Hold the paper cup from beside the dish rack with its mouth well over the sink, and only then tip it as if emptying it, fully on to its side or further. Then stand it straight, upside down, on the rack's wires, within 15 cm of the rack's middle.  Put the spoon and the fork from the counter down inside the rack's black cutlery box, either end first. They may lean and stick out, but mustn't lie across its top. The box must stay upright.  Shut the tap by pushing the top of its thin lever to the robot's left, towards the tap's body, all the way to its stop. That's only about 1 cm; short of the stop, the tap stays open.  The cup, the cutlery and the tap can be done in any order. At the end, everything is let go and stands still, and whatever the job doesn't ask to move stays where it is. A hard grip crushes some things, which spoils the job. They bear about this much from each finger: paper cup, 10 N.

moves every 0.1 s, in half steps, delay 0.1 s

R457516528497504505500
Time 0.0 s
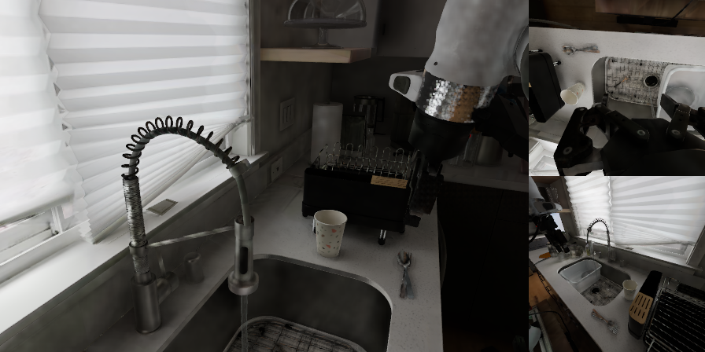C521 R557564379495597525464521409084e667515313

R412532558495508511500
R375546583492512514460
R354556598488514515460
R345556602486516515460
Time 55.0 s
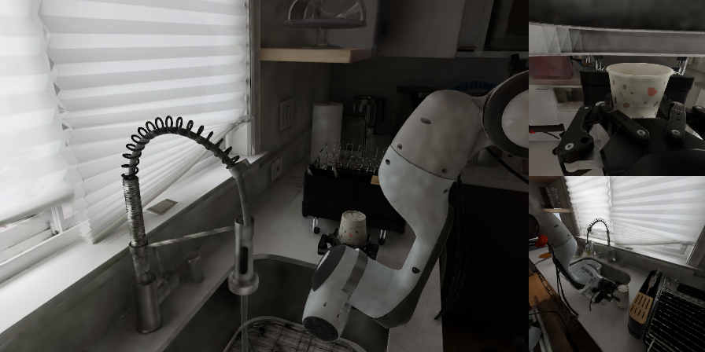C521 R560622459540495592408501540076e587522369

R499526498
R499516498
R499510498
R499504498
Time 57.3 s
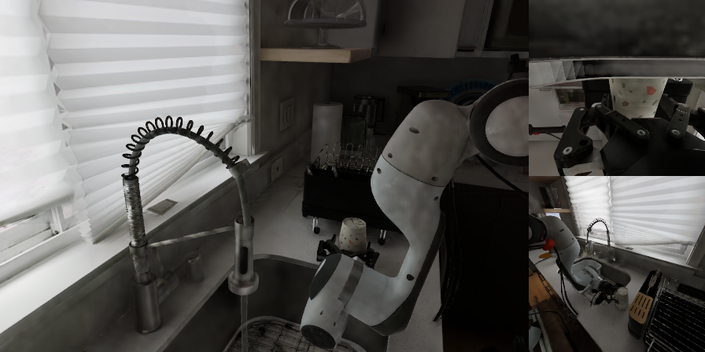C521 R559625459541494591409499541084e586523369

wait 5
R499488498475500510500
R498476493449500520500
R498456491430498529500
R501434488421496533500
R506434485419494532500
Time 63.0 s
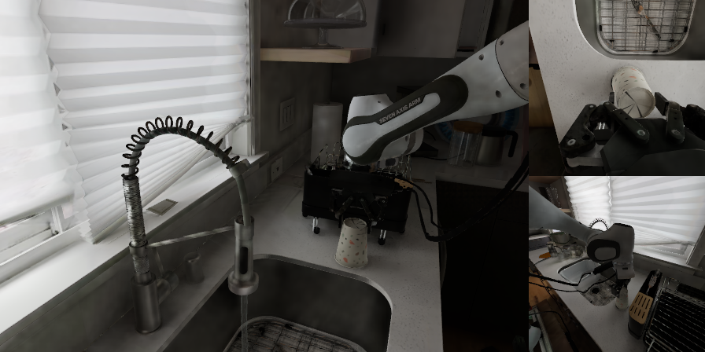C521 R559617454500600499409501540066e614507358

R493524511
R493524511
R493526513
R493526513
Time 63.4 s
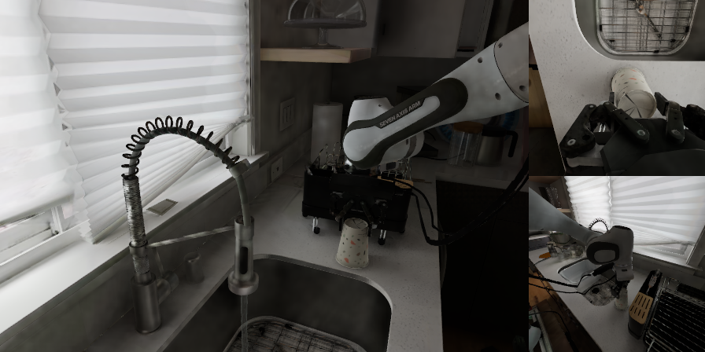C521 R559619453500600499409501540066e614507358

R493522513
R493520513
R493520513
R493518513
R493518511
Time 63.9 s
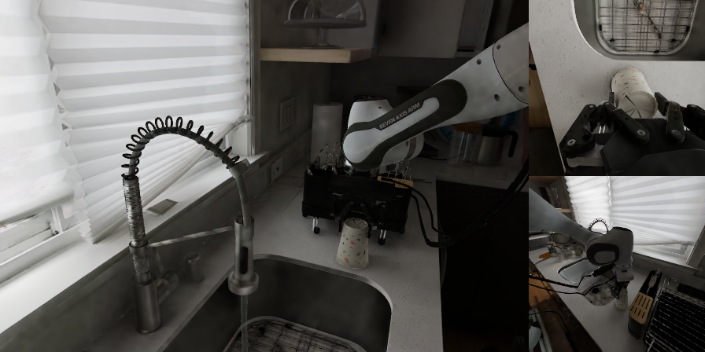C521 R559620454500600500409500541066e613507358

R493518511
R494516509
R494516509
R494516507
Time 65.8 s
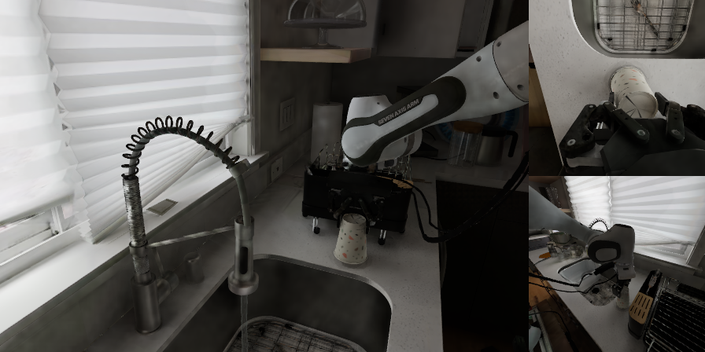C521 R557613456500600500409500540066e614506357

R516296479
R519296476
R519302476
R518308478
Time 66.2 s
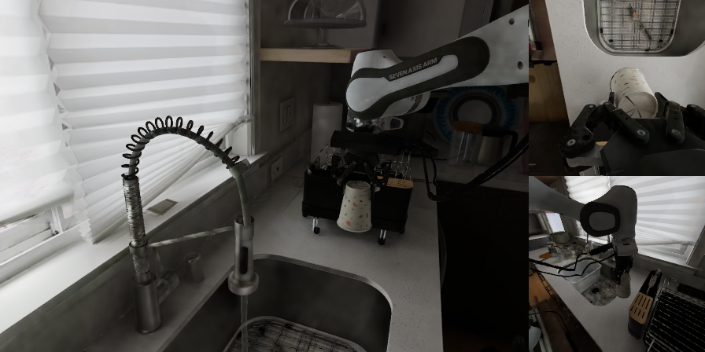C521 R558587455500600501409500541066e617504351

R539334508498492499500
R558358538498484499500
R583408576496476499500
R597446604496472499500
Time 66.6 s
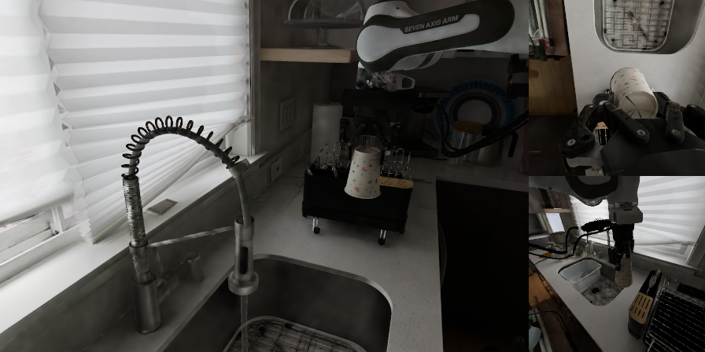C521 R564567458499600502406499535066e619504351

R602476622494468498500
R599490627494466498500
R594490628494466498500
R591484625494466498500
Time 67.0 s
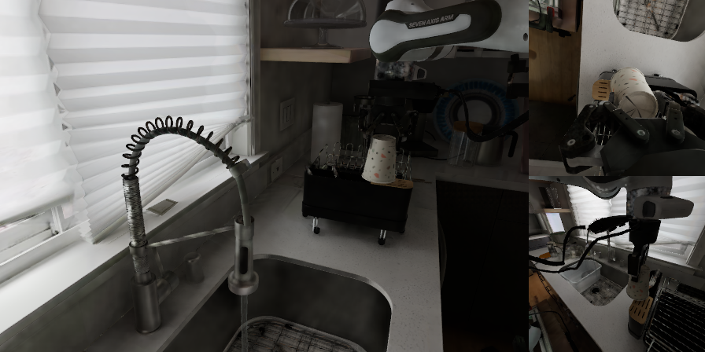C521 R580568477500600502402500520066e617508362

R589482625496466501500
R587482626496466501500
R564502620496472501500
R542522616498478501500
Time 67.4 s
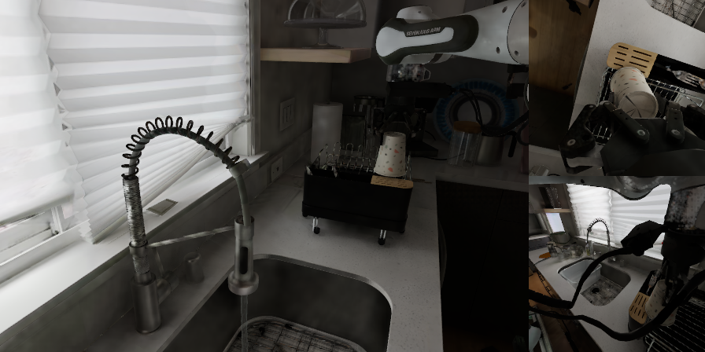C521 R593571495500600501400500505066e616516377

R510546604498486501500
R490560593498490499500
R482562578498494499500
R480558569
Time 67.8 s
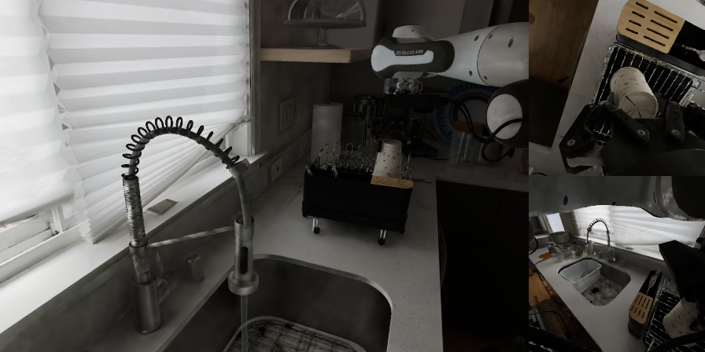C521 R594584509500600499400500499066e614527391

R488548546
R494538530
R498512514
R501486504
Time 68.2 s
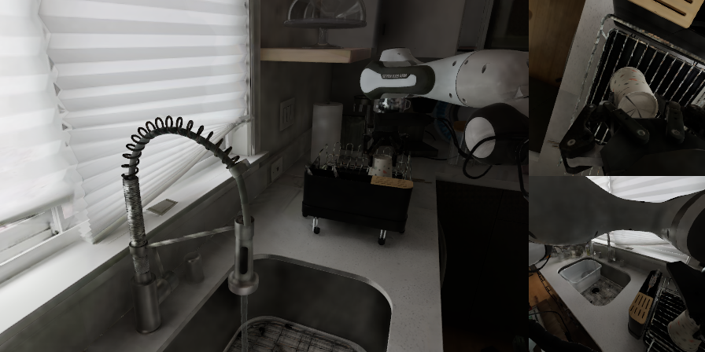C521 R592596515501600499400501498066e613534398

R501470498
R502466494
R502466494
R502466494
R502468494
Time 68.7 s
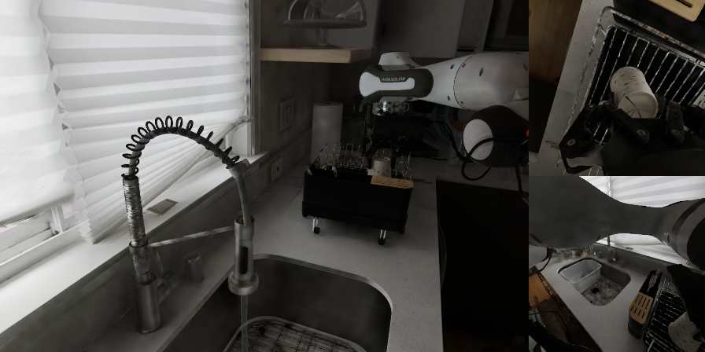C521 R592596516501600500400501498066e613535398

R504474493
R504484493
R504496491
R504504493
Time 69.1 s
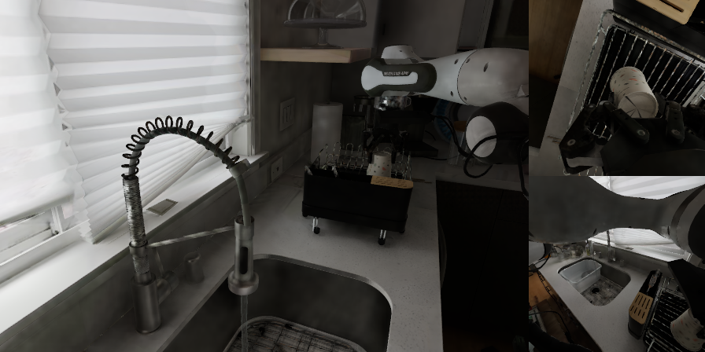C521 R592592516500600501400500498066e613534397

R502506494
R501506496
R501506498
R500504500
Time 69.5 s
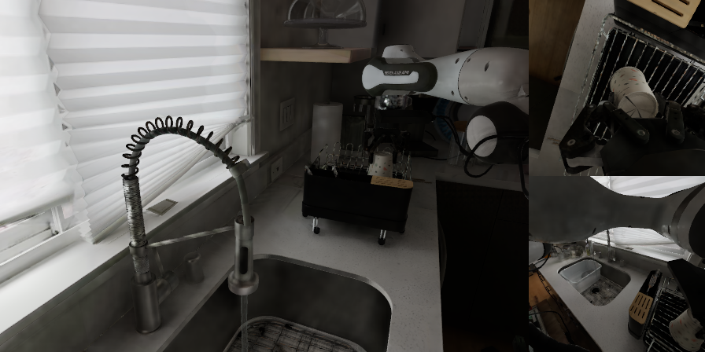C521 R593592515500600500400500498066e613534397

R500504500
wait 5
R499506502
R499512502
R499518502
R497520503
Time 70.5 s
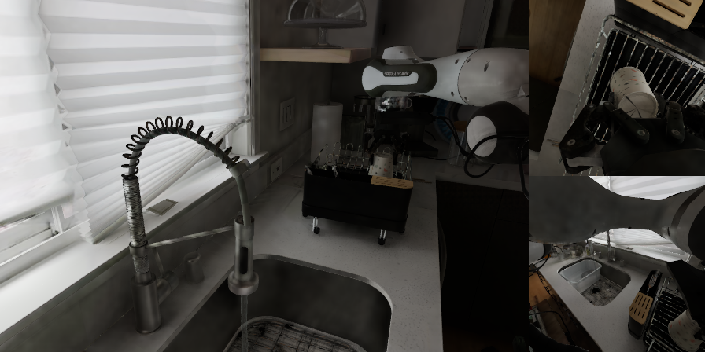C521 R593594514500600499400500498066e613534397

R496522507
R496522507
R496514507
R494508507
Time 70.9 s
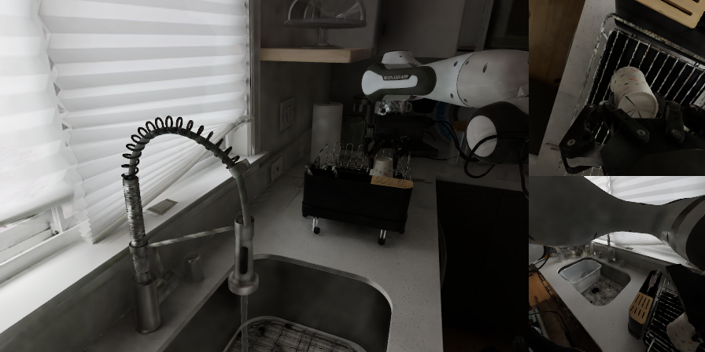C521 R593597514500600498400500498066e613534397

R494502507
R494502507
R494502507
R495502505
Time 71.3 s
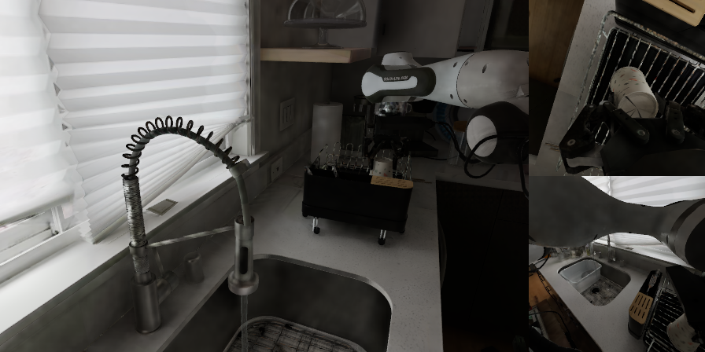C521 R593597515500600499400500498066e613534397

R496502501
hold
hold
R499500496
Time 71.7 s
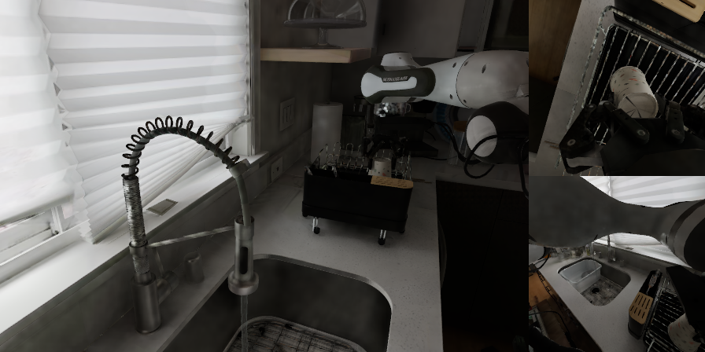C521 R593597516500600500400500498066e613534397

R499500496
R499500496
hold
hold
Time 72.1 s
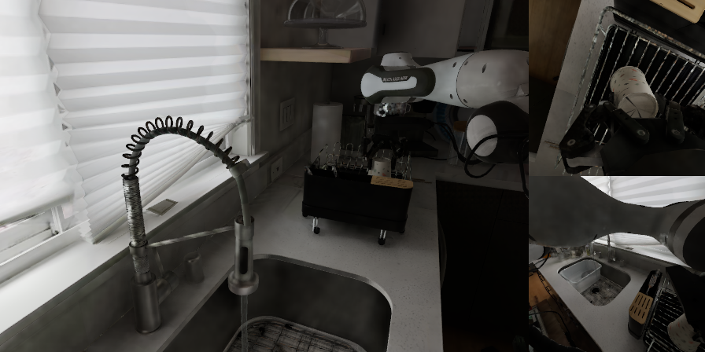C521 R592597515500600500400500498066e613533397

R502500499498502499518
R502500499498502499518
R502500499498502499515
R502498501500502500506
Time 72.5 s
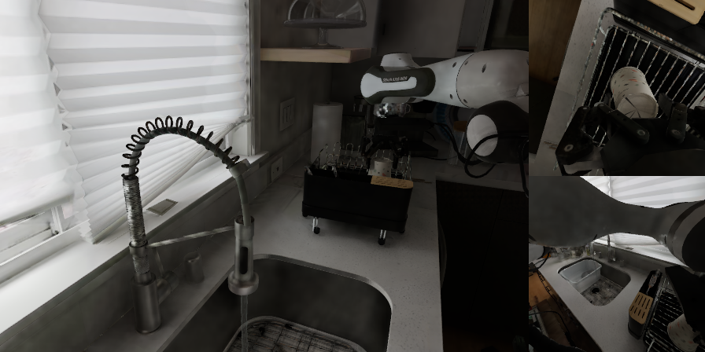C521 R592597515500600500400500498084e613533397

hold
hold
hold
hold
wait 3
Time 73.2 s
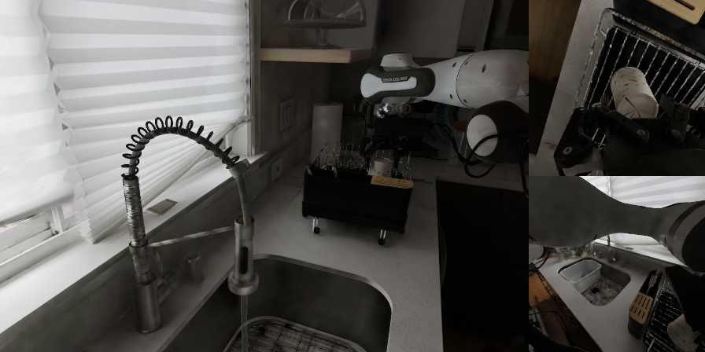C521 R592597515500600500400500498084e613533397

R502476492
R502454484
R503432464
R505416450
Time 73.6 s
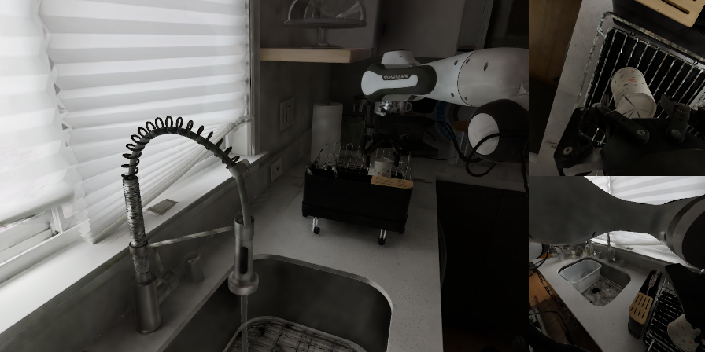C521 R592593514499600500400499499084e613531395

R508410423
R509414401
R512418383
R515420374
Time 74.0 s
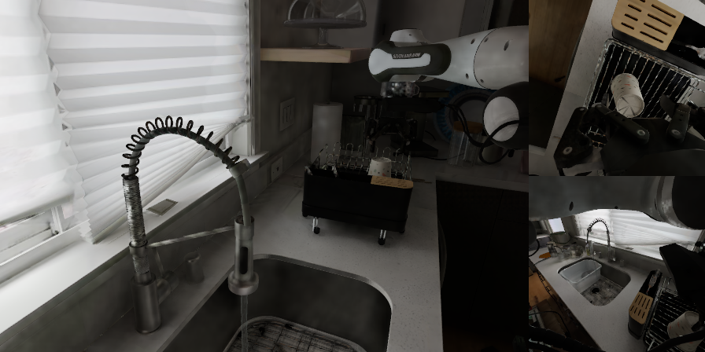C521 R592579504498600500400498499084e615522386

R518422368
R520424369500498494500
R520452402500498494500
R517478436500498494500
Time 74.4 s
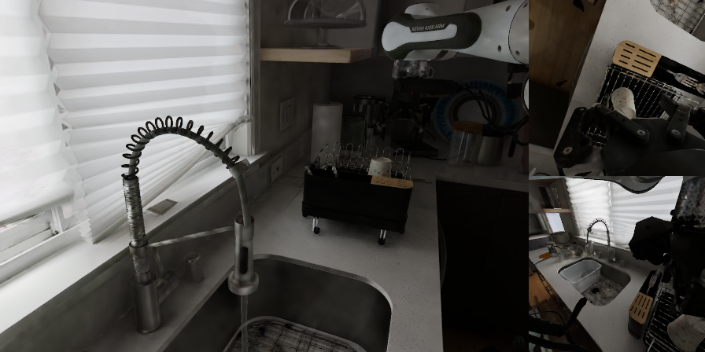C521 R593565488497600500400497499084e617512373

R513502468500500494500
R511516488500500494500
R509518498500500494500
R507512504502498494500
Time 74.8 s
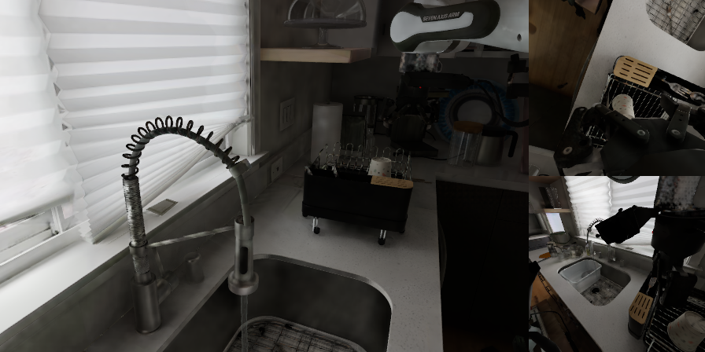C521 R595565483497600498400497499084e619509367

R505506505503498495500
R502500509
R500498506
R499498504
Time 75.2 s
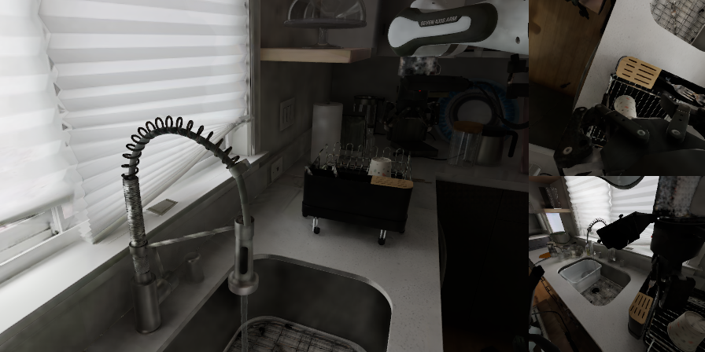C521 R595566484500600499400500498084e619509367

hold
hold
hold
hold
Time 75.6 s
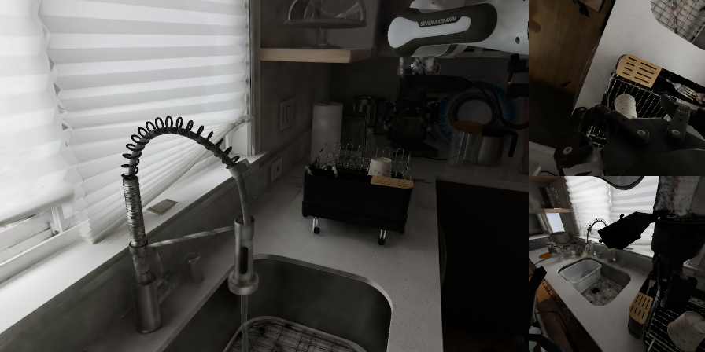C521 R595566484500600500400500498084e619509367

hold
hold
hold
hold
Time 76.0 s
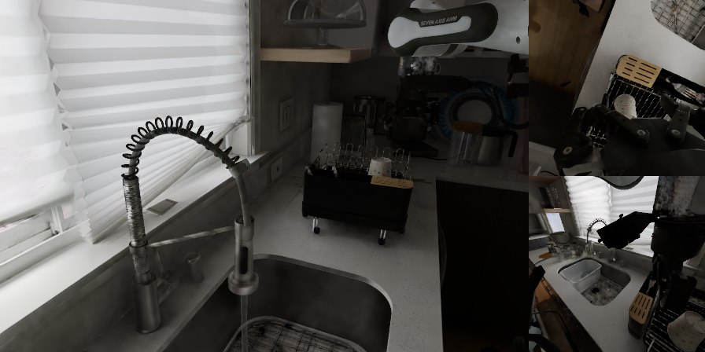C521 R595566484500600500400500498084e619509367

hold
hold
hold
hold
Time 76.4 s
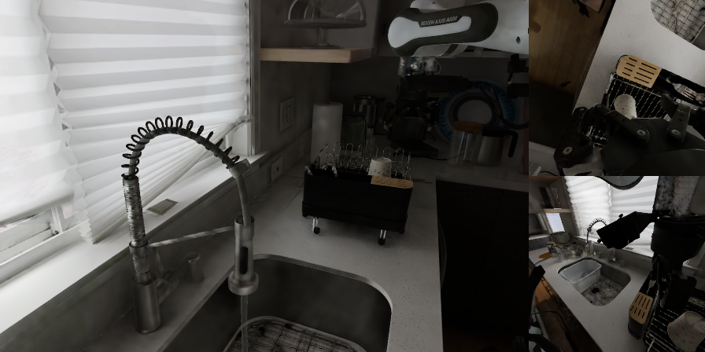C521 R595566484500600500400500498084e619509367

hold
hold
